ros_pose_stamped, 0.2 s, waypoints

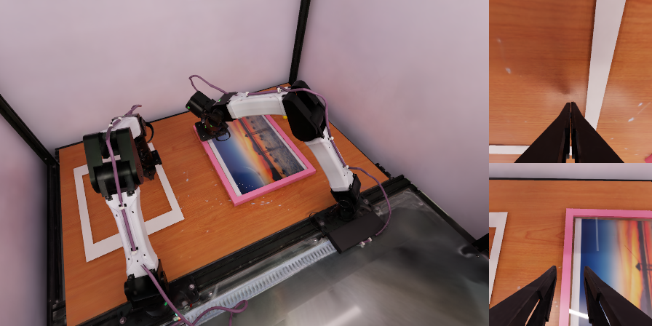R 468 -21 99, 58 1 -81, 1 -100 -1, 36. L 421 225 29, -1 1 -100, 1 -100 -1, 0. Camera -250 178 782, 59 -29 -76, -44 -90 0
right_pose: {position: {x: 0.4679, y: -0.0207, z: 0.0988}, orientation: {x: -0.952, y: -0.002, z: -0.305, w: 0.005}}
right_gripper: {position: 0.0356}
left_pose: {position: {x: 0.4206, y: 0.2252, z: 0.0287}, orientation: {x: -1.000, y: -0.005, z: 0.006, w: 0.004}}
left_gripper: {position: 0.0000}

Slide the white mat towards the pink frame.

right_pose: {position: {x: 0.4406, y: -0.0397, z: 0.1174}, orientation: {x: -0.956, y: -0.002, z: -0.293, w: 0.000}}
right_gripper: {position: 0.0361}
left_pose: {position: {x: 0.4169, y: 0.2259, z: 0.0180}, orientation: {x: -1.000, y: -0.002, z: 0.010, w: 0.005}}
